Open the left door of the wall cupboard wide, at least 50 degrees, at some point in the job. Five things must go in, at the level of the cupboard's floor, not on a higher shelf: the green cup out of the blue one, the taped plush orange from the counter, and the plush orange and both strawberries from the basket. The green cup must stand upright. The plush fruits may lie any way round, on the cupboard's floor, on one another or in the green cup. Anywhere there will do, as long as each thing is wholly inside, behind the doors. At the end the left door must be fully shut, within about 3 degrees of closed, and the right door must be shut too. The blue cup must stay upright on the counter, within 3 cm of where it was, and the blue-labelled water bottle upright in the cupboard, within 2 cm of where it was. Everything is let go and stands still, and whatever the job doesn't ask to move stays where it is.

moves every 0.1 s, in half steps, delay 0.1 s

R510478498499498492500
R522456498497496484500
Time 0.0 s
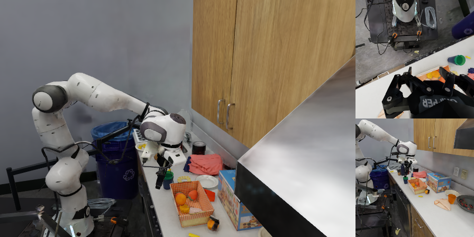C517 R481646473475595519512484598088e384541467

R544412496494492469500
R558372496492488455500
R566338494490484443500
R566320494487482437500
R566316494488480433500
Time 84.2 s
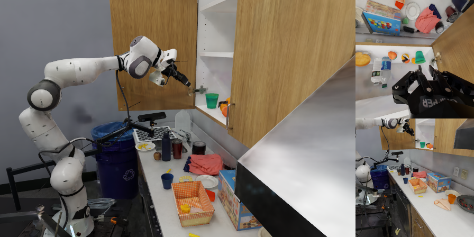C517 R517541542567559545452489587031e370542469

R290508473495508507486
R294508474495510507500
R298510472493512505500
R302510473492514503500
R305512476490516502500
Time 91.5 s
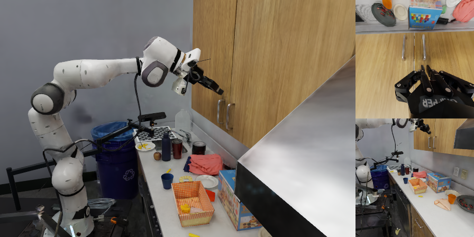C517 R547540479581555521474500597021e382541463

R396528476500494500540
R430526486498494500540
R460524493498494500536
R477522494498496500524
R483518495498496500511
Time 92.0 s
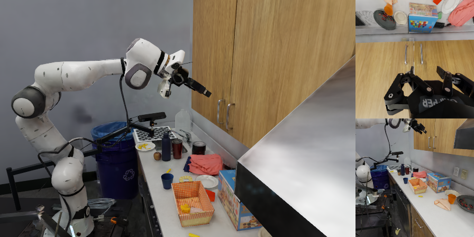C517 R534541476581554523473499596077e369542459

R483514495
R483510495
R483504495
R486500499
R492498501
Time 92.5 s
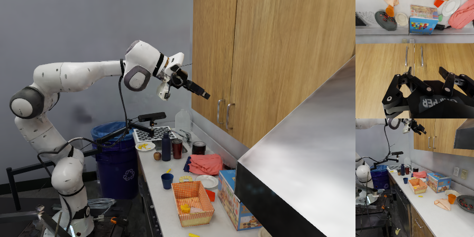C517 R533544475580555523472501596088e367543459

R497498505
R503500504
R505500503
R507500503
R506500501
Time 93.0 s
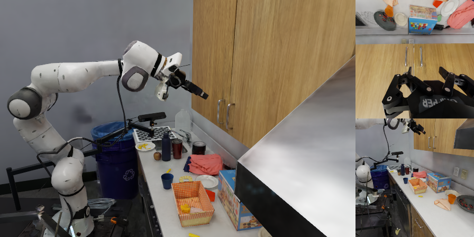C517 R531544475580554524471500596088e366543459

R506500501
R506500501
R506500501
R506500501
R506500501
R506500499
R506498499
R504498499
R504496499
R502496500
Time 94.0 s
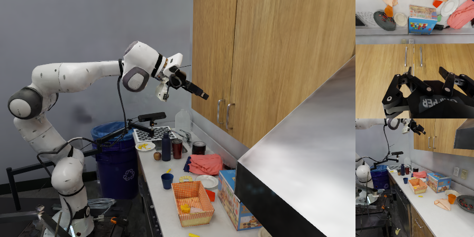C517 R532544475580554524471500596088e366543459

R502496500
R502496500
hold
hold
hold
hold
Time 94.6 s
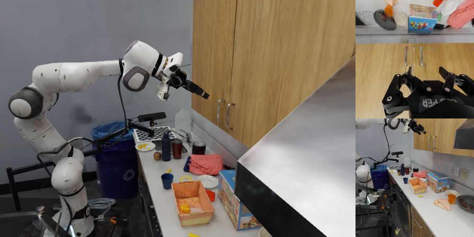C517 R532544475581554524471500596088e367543459

hold
hold
hold
hold
hold
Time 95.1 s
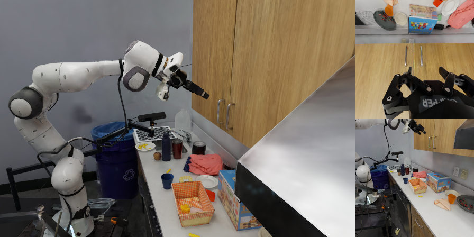C517 R532544475581554524471500596088e367543459

hold
hold
hold
hold
hold
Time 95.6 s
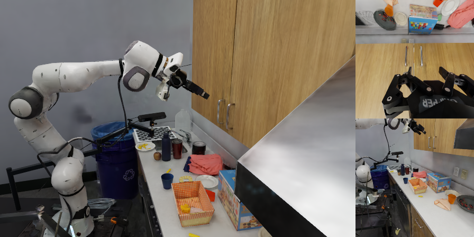C517 R532544475581554524471500596088e367543459

done
